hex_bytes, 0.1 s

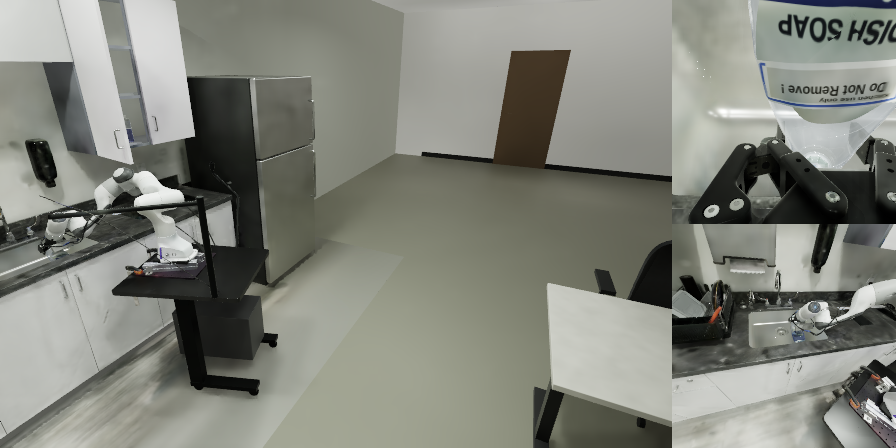R -1751 1034 2008, -59 76 28, -43 0 -90, 66. Camera 972, 0 39 92, 100 0 0

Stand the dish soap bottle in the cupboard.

8038038048027F9808AC4
